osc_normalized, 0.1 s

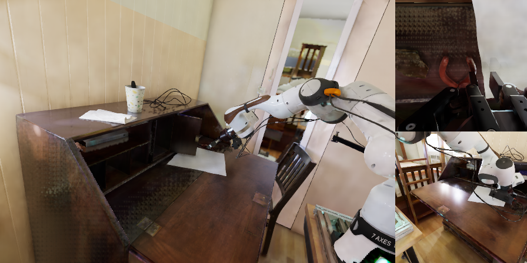R 652 -499 24, 63 2 -78, 2 100 5, 22. Camera 353 589 505, 32 -89 -33, -90 -39 17

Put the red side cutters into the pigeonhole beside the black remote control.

[-0.003, 0.003, 0.002, 0.002, -0.003, -0.009, 0.47]
